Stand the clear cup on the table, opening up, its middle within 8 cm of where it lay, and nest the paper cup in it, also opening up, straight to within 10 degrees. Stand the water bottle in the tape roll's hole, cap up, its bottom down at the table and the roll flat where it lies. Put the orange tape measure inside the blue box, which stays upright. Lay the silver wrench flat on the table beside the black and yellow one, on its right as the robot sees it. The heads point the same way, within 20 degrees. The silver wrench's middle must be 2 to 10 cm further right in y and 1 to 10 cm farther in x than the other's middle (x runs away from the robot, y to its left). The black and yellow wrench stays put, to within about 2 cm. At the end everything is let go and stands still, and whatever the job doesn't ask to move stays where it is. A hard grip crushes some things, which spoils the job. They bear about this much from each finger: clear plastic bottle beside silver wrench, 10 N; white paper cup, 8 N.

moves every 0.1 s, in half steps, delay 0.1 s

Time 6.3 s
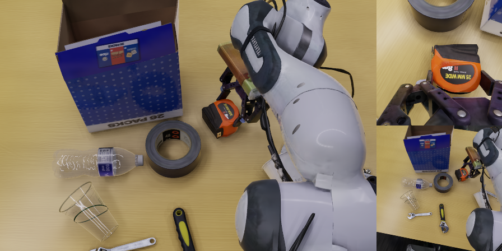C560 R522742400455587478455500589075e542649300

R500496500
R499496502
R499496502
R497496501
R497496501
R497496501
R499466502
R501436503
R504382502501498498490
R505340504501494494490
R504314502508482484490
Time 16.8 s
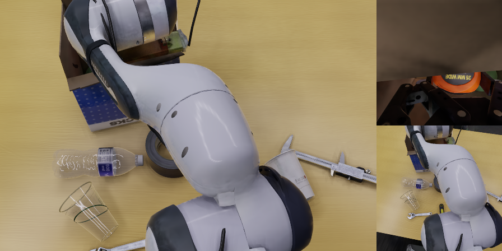C560 R471716415498600506404499472075e512649298

R503544512507500499490
R505544509507500499490
R507546503
R511546501
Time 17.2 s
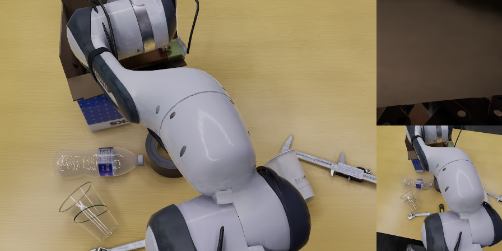C560 R470722417497600507404499471075e512650298

R511536501
R511528501
R510518503
R510512503
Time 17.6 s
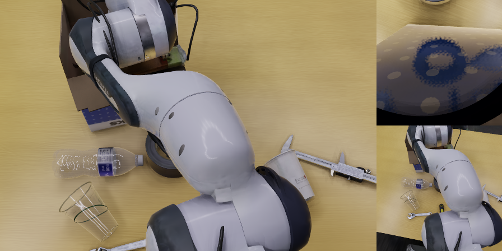C560 R470727416497600507404499471075e512650298

R510508503
R512508503
R512508503504502500514
R512508503504502500514
